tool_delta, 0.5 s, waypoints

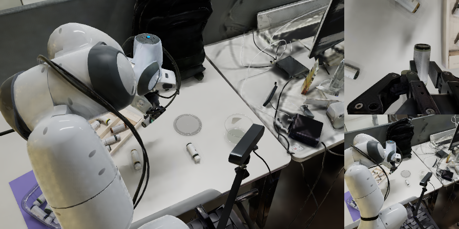R -79 864 754, -4 100 0, -76 -3 65, 20. Camera 1002, 0 75 66, 100 0 0

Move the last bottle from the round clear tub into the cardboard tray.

R633647510503497487490
